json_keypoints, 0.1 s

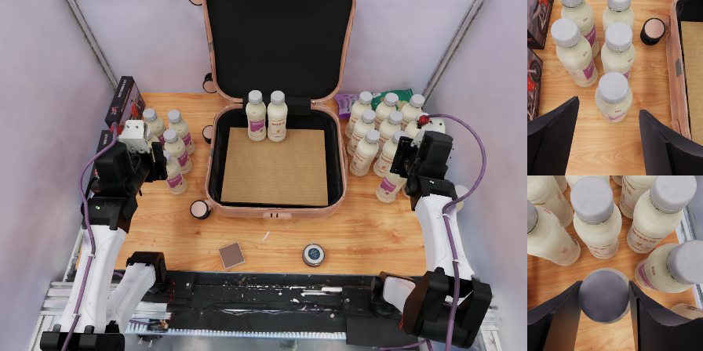R 348 -353 197, 84 -11 -53, -13 -99 1, 40. L 264 322 247, 92 5 -39, 5 -100 -1, 57. Camera -189 -25 961, 51 6 -86, 10 -100 -2
{"right": {"points": [247.2, -339.7, 260.4, 351.8, -323.3, 196.4, 344.0, -383.2, 196.8]}, "left": {"points": [153.7, 315.8, 293.6, 266.1, 284.0, 246.7, 261.9, 360.4, 247.2]}}

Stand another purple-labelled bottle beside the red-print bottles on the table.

{"right": {"points": [257.7, -344.1, 246.1, 366.9, -337.4, 192.1, 360.8, -381.2, 192.4]}, "left": {"points": [153.6, 315.9, 293.5, 266.1, 284.2, 246.5, 261.8, 360.6, 247.0]}}
